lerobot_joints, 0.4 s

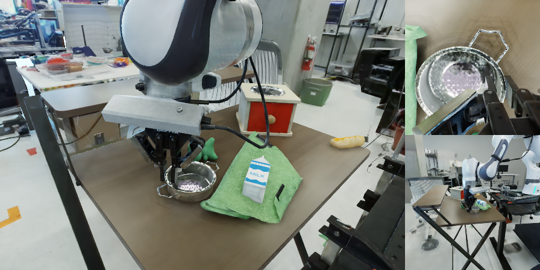R joints 30 48 -9 -99 10 146 65, 615 239 23, 0 1 -100, 76 65 0, 18. Camera 280 442 312, 68 -57 -46, -62 -78 5
{"j1.pos": 29.6, "j2.pos": 48.1, "j3.pos": -9.2, "j4.pos": -98.7, "j5.pos": 10.4, "j6.pos": 146.2, "j7.pos": 65.2, "grip.pos": 20}

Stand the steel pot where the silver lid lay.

{"j1.pos": 29.9, "j2.pos": 47.8, "j3.pos": -9.5, "j4.pos": -98.3, "j5.pos": 10.1, "j6.pos": 144.9, "j7.pos": 65.5, "grip.pos": 0}
